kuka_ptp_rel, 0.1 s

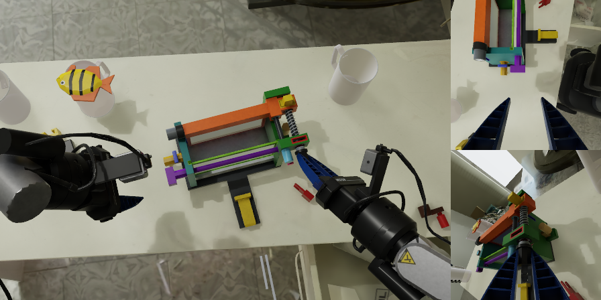R joints -17 -62 53 -109 69 11 76, 410 -114 132, 72 59 -36, 19 -67 -72, 18. L joints -25 78 -27 -117 90 61 128, 342 201 182, 15 -48 -87, -96 -29 0, 45. Camera 138 31 1125, 28 1 -96, 2 -100 0

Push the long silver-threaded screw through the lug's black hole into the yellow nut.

R: PTP_REL {A1 0.04, A2 0.00, A3 -0.05, A4 0.00, A5 0.03, A6 -0.03, A7 0.03}
R: GRIP(6.6)
L: GRIP(45.3)
